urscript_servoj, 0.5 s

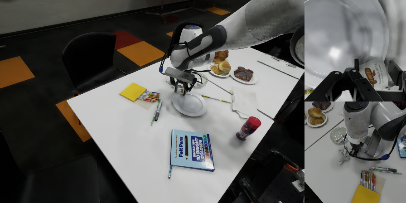R joints 14 54 -19 -87 18 134 56, 681 -24 21, -7 -3 -100, 93 37 -8, 51. Camera 256 525 603, 54 -45 -71, -57 -82 9
servoj([0.2455, 0.9406, -0.3269, -1.5157, 0.3214, 2.3341, 0.9732])
rq_move(107)

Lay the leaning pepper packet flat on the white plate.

servoj([0.2441, 0.9413, -0.3270, -1.5116, 0.3213, 2.3265, 0.9724])
rq_move(248)
